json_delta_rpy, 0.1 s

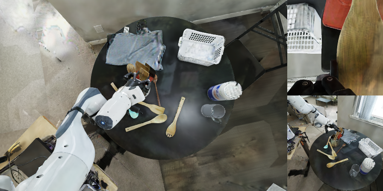R 742 -19 285, 75 12 -65, -22 97 -7, 57. Camera 620 -129 1005, 6 5 -100, 66 -75 0

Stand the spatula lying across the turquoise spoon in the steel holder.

{"arm": {"grip": 0.20}}
